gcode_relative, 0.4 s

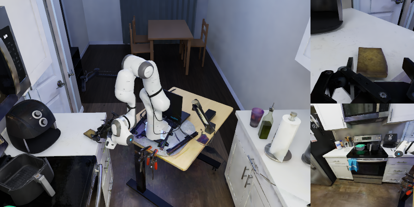R 323 -287 57, 1 -96 -27, -100 -1 0, 88. Camera 1107 802 1160, -67 -48 -56, -58 81 0

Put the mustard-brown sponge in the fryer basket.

G91 G1 X0.4 Y-7.3 Z-10.6 A0.0 B0.0 C-0.3 S87.9
